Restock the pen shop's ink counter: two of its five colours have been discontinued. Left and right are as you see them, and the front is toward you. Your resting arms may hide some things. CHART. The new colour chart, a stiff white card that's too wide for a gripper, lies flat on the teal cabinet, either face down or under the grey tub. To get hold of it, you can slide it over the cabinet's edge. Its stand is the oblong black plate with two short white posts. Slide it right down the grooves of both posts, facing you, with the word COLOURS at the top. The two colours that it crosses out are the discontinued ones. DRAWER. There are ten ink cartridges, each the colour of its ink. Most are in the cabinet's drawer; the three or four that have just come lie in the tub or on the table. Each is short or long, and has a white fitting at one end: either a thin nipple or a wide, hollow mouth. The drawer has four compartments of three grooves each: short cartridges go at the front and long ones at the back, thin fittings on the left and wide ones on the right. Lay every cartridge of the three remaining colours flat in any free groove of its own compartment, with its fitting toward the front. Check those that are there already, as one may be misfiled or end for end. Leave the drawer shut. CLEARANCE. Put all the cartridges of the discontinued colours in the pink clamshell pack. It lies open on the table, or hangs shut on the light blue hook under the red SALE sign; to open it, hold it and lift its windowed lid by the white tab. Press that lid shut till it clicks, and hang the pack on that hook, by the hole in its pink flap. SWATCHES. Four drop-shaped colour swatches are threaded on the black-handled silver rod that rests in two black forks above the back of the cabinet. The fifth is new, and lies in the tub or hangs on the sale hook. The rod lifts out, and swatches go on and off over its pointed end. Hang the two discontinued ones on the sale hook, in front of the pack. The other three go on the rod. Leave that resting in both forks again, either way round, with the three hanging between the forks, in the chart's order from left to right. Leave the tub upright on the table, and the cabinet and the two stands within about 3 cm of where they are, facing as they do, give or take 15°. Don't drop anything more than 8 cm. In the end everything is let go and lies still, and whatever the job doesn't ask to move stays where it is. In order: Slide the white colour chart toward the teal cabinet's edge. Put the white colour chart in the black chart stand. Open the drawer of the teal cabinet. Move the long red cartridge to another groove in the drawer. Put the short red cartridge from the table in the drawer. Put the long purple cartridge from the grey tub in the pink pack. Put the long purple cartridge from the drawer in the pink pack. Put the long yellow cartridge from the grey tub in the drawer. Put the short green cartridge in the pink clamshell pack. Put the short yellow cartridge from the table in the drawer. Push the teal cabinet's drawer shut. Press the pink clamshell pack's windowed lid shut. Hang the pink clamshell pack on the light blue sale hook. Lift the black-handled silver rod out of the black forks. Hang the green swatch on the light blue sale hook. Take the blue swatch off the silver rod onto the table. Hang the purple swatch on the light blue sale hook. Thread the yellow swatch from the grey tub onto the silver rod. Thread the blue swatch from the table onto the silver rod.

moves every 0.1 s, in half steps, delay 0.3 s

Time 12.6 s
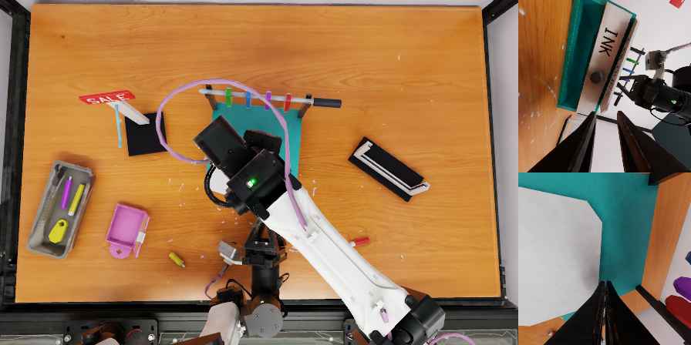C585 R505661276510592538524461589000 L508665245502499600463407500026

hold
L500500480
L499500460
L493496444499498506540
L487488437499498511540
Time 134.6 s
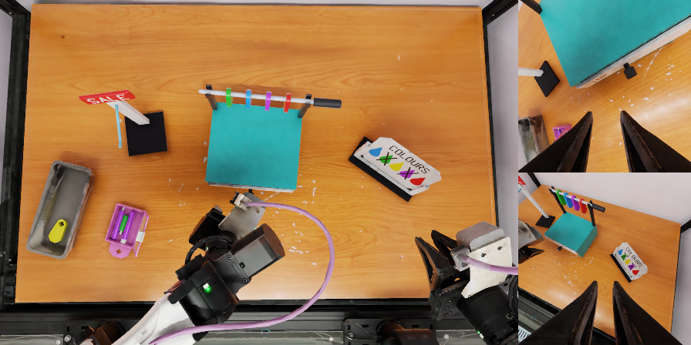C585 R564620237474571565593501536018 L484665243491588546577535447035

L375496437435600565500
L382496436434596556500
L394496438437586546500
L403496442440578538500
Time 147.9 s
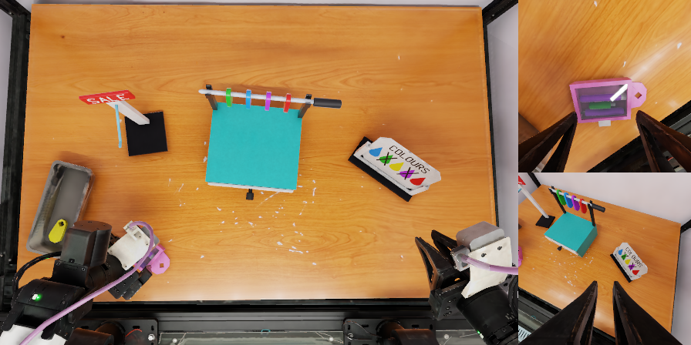C585 R564620237474571565593501536018 L437678221512599509571498429081

L500496496502572514500
L500496496501574516500
L499494497501576516500
L496494498501576518500
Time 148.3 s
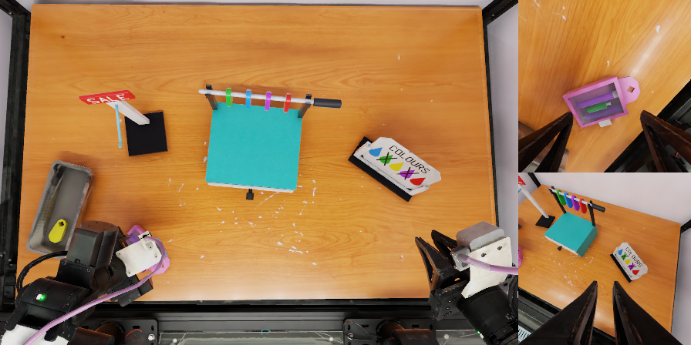C585 R564620237474571565593501536018 L439678219511599506547500412088

L496496498501574518500
L495496496501574518500
L494496495501576518500
L493496497501576516500
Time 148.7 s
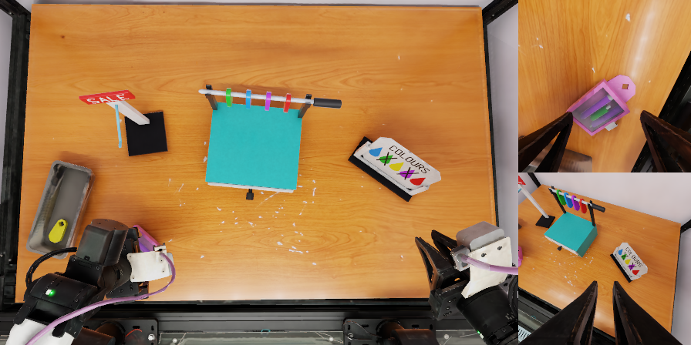C585 R564620237474571565593501536018 L441678219510599504514502401088

L491496496500576515500
L493496497500576515500
L493496497499576517500
L494494495500568515500
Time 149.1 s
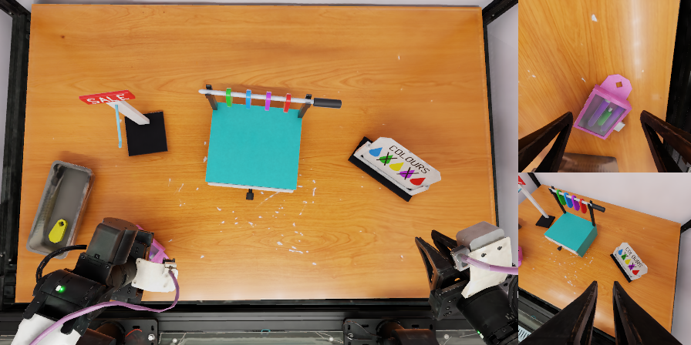C585 R564620237474571565593501536018 L442679219507600502478504402088

L491494496498558514500
L487494494499538513500
L485494495497524512500
L485494495497512512500
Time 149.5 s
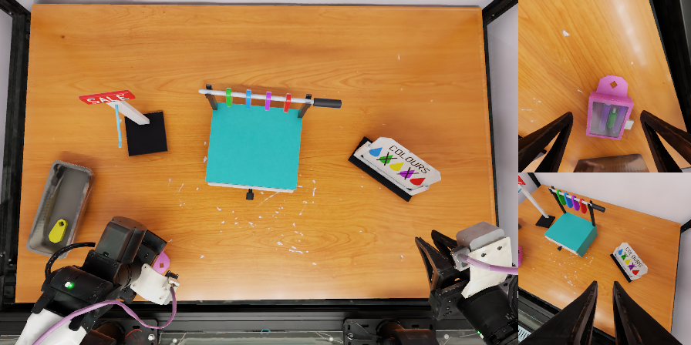C585 R564620237474571565593501536018 L444679219505600501447503415088

L485494495498506510500
L485494495498504510500
L485494495498502510500
L486494496498502510500
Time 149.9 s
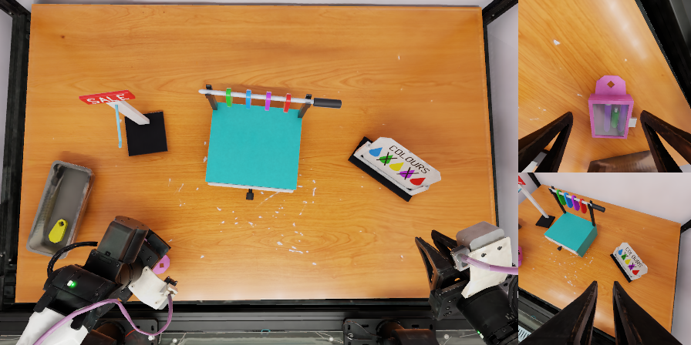C585 R564620237474571565593501536018 L444679219504600500437503422088

L491496496499500506500
L495498496
L497500497
hold
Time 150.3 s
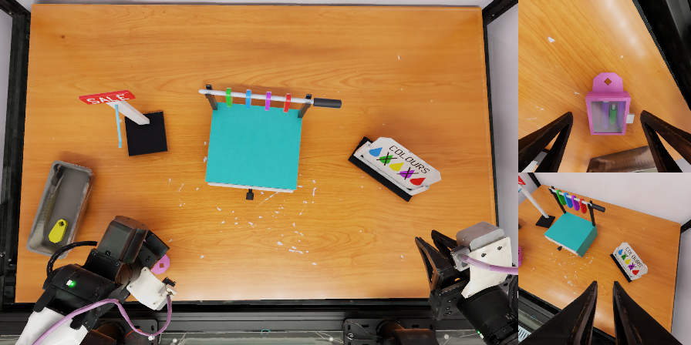C585 R564620237474571565593501536018 L443678219501600500436501423088

hold
hold
hold
L502514501
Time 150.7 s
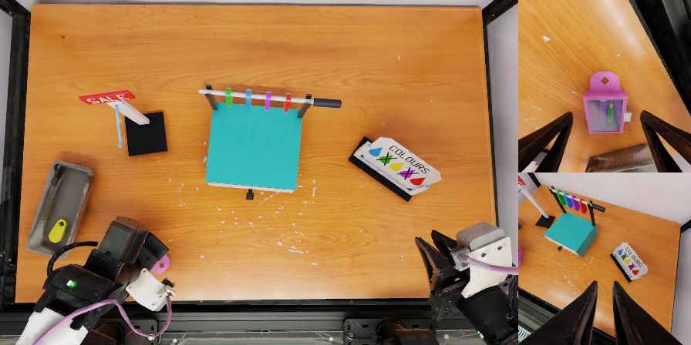C585 R564620237474571565593501536018 L442678218499600499435499424088

L503528503
L503538503
L501548503498500499500
L500548500
L499544502
L500534500
L502524501
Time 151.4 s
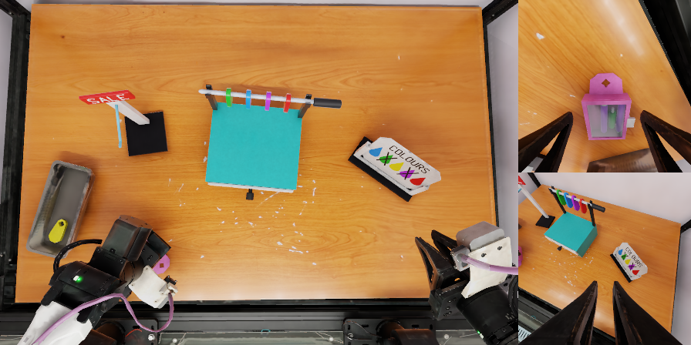C585 R564620237474571565593501536018 L442682219499600499435498424088

L500516500
L499514497
L498514495498502499495
L499514493498502499495
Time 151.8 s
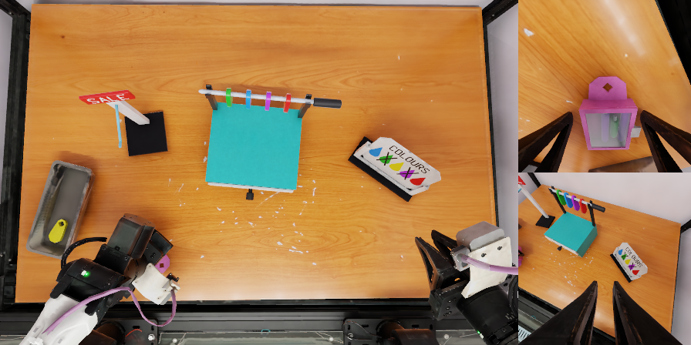C585 R564620237474571565593501536018 L442685219499600499435499424088

L499512493498502499490
L500508496498500499490
L501504498499500497490
L502500501501500498490
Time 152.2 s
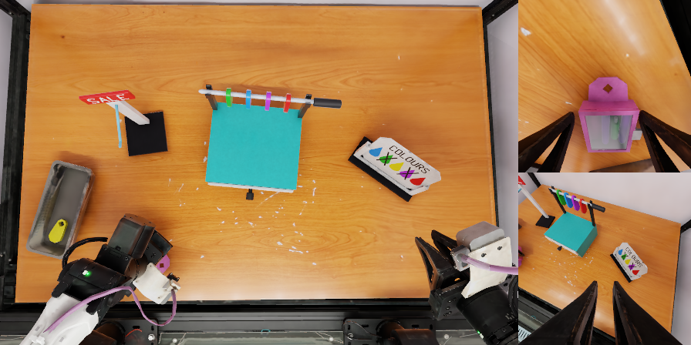C585 R564620237474571565593501536018 L442686219499600499435499424082

L501500498499500497490
L501498498499500497490
L501498498499500497490
L501498498500500500495
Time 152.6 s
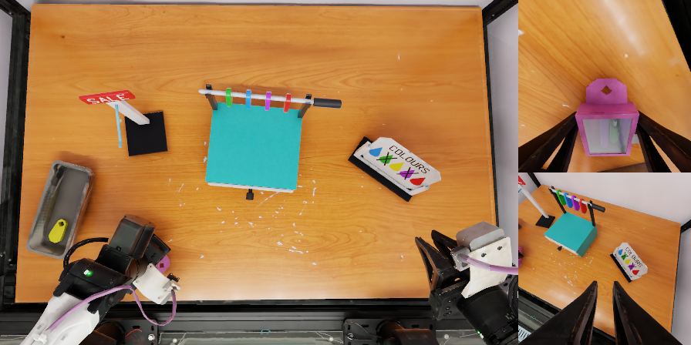C585 R564620237474571565593501536018 L442687219499600499435499424068

L501498498500500500495
L501498498500500500495
L501498498500500500505
L501478498
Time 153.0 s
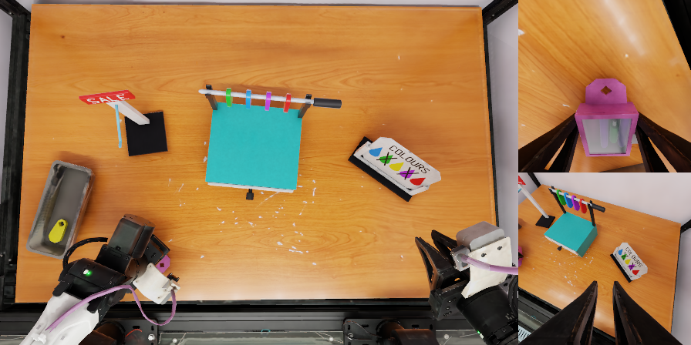C585 R564620237474571565593501536018 L442687219500600499435499424066

L501456498
L503436503504494500500
L507420514510490498500
L507426532524474496500
L502442538533458495500
L498452547544440492500
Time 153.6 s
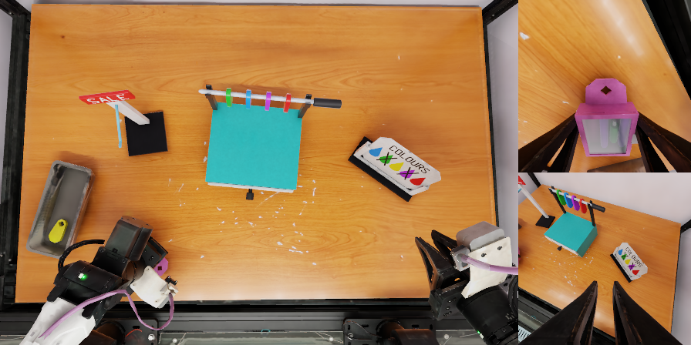C585 R564620237474571565593501536018 L442683218500600499435499424066

L496454562553428490500
L495458573561418482500
L495458582566412476500
L497454591571408465500
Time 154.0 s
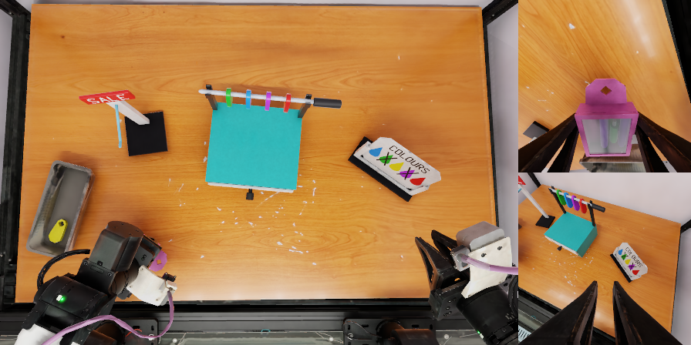C585 R564620237474571565593501536018 L443675223503599513449513415066

L500446599576404456500
L502440605580404447500
L503432607581406439500
L503426607584410429500
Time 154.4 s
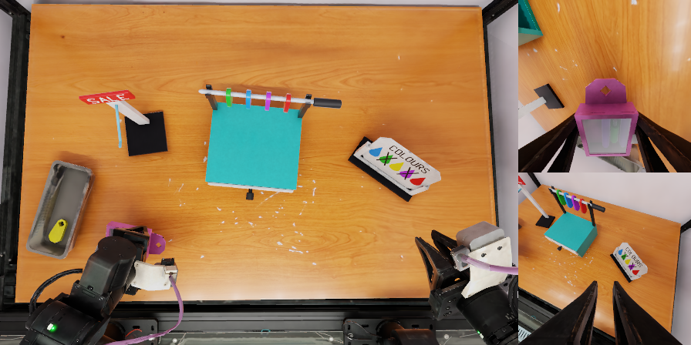C585 R564620237474571565593501536018 L442672229503592539484539409066

L502416609585412421500
L504408610586416414500
L507400609589420409500
L507396605589428404500
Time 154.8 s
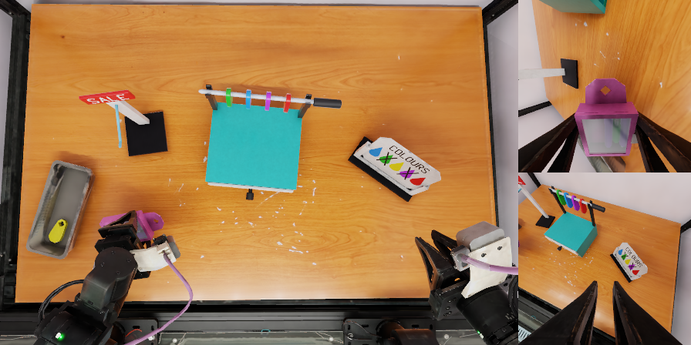C585 R564620237474571565593501536018 L442671239501577563528561426066

L503396598588432402500
L501392593586440401500
L498384590586444401500
L498382581583450402500
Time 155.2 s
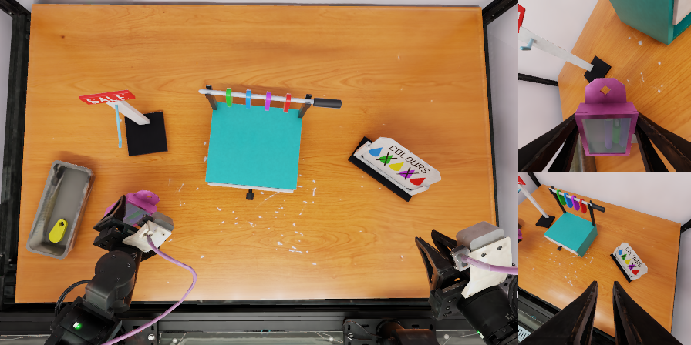C585 R564620237474571565593501536018 L442667249499557582568561459066

L496382571581456405500
L492388560575462414500
L490394550568468424500
L486408549556474440500
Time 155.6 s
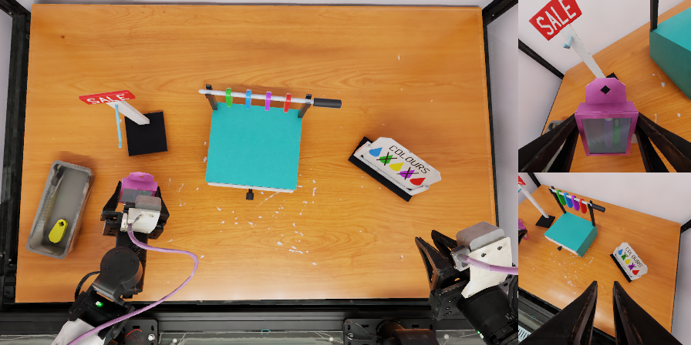C585 R564620237474571565593501536018 L443664259495537593591539489066

L484420550548480454500
L485428542538484465500
L493426534535488472500
L501424527533492476500
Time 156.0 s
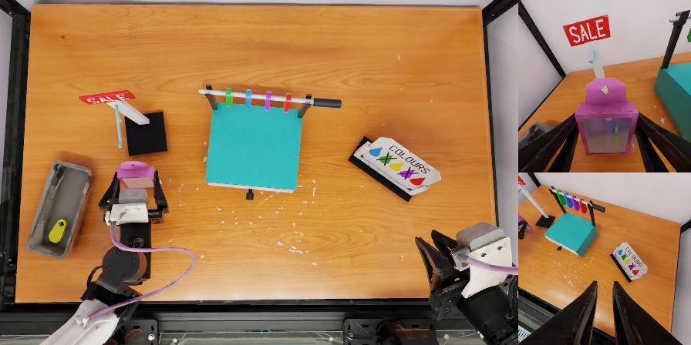C585 R564620237474571565593501536018 L443660265492522597599515505066

L502428523532492479500
L501432522529492480500
L501436522526492481500
L501442518525492485500
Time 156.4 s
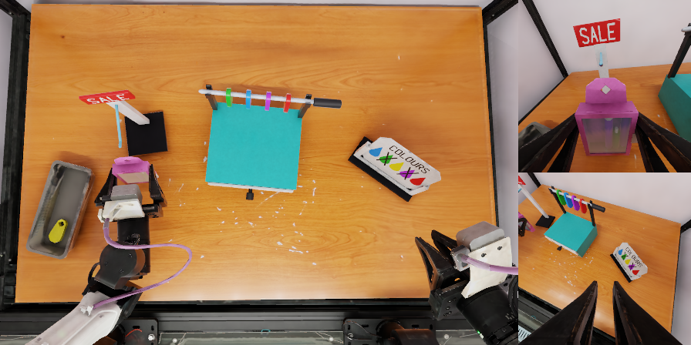C585 R564620237474571565593501536018 L441659267490519598599510509066

L498458510518494489500
L497476503512496492500
L498490499506498496500
hold
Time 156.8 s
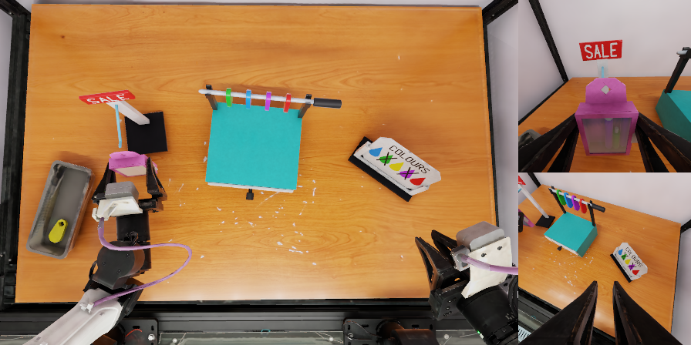C585 R564620237474571565593501536018 L442653270488511599599503511066

hold
L503504499
L501506498
L500506500
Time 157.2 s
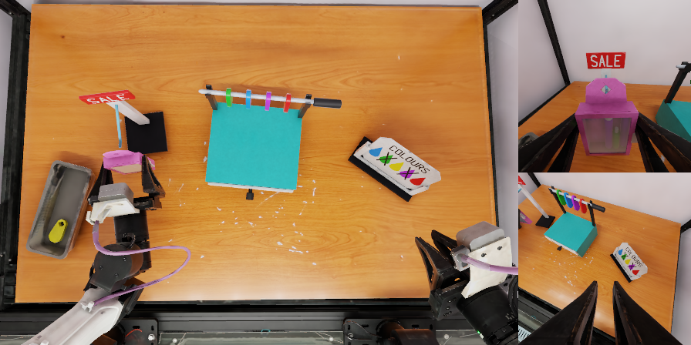C585 R564620237474571565593501536018 L441650270486506599599499514066

L500506500
L503506499
L503506499
L503506499
L500506500
L500506500
L500504500
hold
L501504498
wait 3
L500506500497502501500
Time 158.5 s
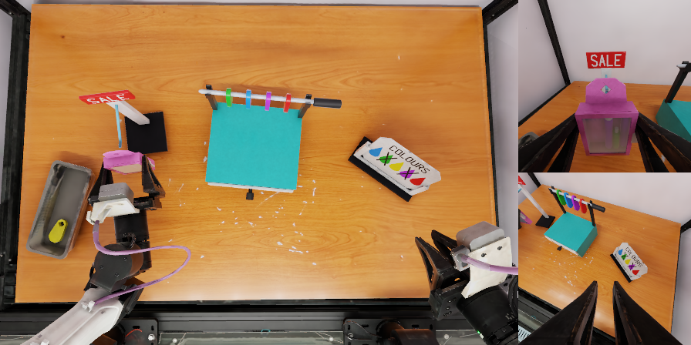C585 R564620237474571565593501536018 L441651270486507599599500514066

L502510501
L502510505
L502510510
L500506513
L499498517
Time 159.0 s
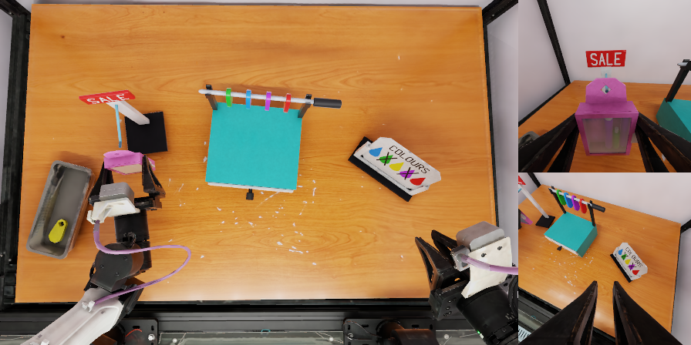C585 R564620237474571565593501536018 L441652270486508599599500514066

L500490515
L502480514508502497500
L504476511508502497500
L504476511508502497500
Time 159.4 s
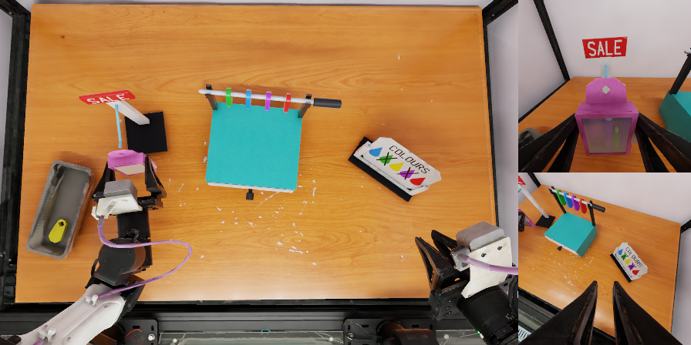C585 R564620237474571565593501536018 L441656271486512598599503513066

L502476510508502497500
L502476510508502497500
L501478507508502497500
L502482505508502497500
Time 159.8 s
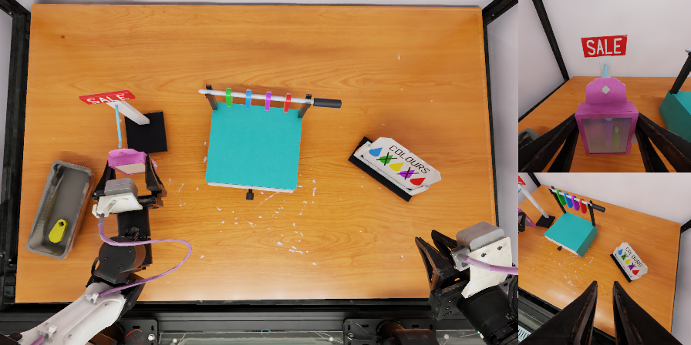C585 R564620237474571565593501536018 L441656271487512598599503513066

L502486501505500498500
L500486500
L500490500
L500492500
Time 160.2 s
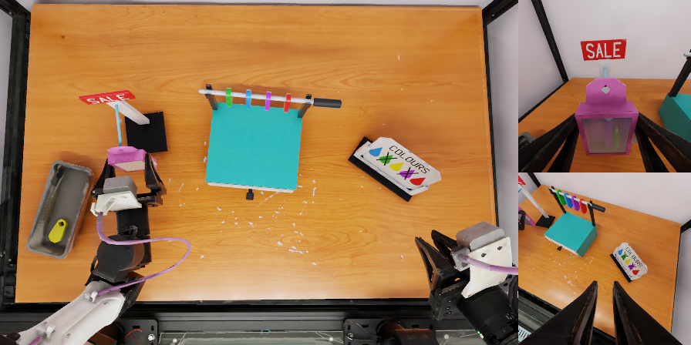C585 R564620237474571565593501536018 L441655272488510599599502512066

L500494500
hold
hold
hold
